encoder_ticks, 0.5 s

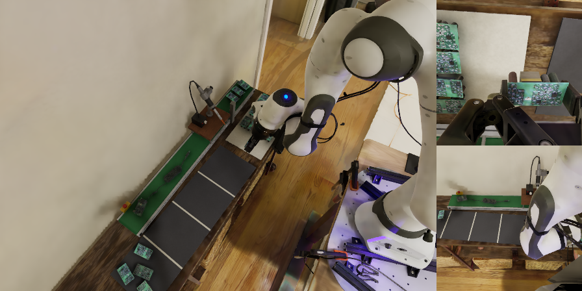R joints -17 38 -4 -137 -40 191 21, 485 -106 87, 22 0 -98, -1 100 -1, 62. Camera 311 430 993, 27 -43 -86, -85 -53 0
1858,2483,2003,492,1589,4222,2282,62

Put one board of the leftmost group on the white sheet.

1802,2558,2001,556,1590,4260,2260,21
